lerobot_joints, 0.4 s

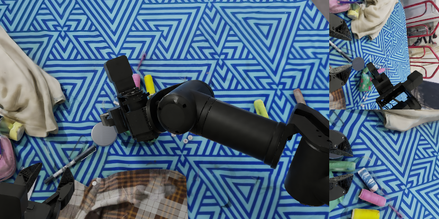R joints -59 0 70 -53 -97 36 -46, 557 99 22, 42 20 -88, 18 -97 -13, 36. L joints 16 15 15 -150 -7 73 -44, 413 248 184, 74 -35 -57, -42 -91 0, 50. Camera 160 86 1098, 33 -9 -94, -27 -96 0
{"right_j1.pos": -58.7, "right_j2.pos": -0.2, "right_j3.pos": 69.5, "right_j4.pos": -53.3, "right_j5.pos": -97.3, "right_j6.pos": 36.0, "right_j7.pos": -46.2, "right_grip.pos": 39, "left_j1.pos": 15.8, "left_j2.pos": 14.7, "left_j3.pos": 14.6, "left_j4.pos": -150.2, "left_j5.pos": -7.4, "left_j6.pos": 72.5, "left_j7.pos": -44.5, "left_grip.pos": 54}

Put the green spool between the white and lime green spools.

{"right_j1.pos": -61.9, "right_j2.pos": -0.2, "right_j3.pos": 76.8, "right_j4.pos": -51.5, "right_j5.pos": -102.9, "right_j6.pos": 32.7, "right_j7.pos": -44.5, "right_grip.pos": 11, "left_j1.pos": 15.8, "left_j2.pos": 14.7, "left_j3.pos": 14.6, "left_j4.pos": -150.2, "left_j5.pos": -7.4, "left_j6.pos": 72.5, "left_j7.pos": -44.5, "left_grip.pos": 54}
